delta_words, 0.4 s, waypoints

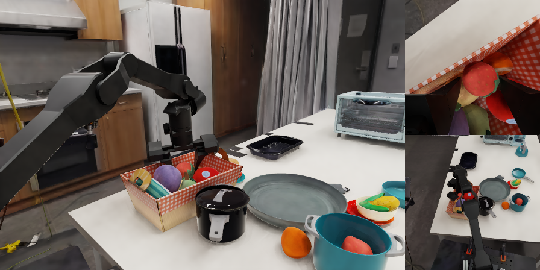R -59 292 682, 1 97 25, 98 -6 20, 57. Camera 367, -1 27 96, 100 3 0

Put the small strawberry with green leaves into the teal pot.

R up 4 tipaway 0 close 14
